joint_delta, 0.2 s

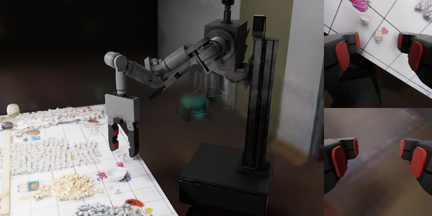R joints 104 -88 70 89 -12 -58 -158, 701 -420 -41, 74 -3 -68, 0 -100 5, 106. L joints -144 -92 45 -88 45 122 -19, 426 647 27, 0 1 -100, 96 -27 0, 106. Torso joints 496. Base. Head 52 37. Camera -341 2122 855, 33 -88 -34, -93 -36 0

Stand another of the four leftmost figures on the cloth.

L499496491503505493502500 B500500500 E499500
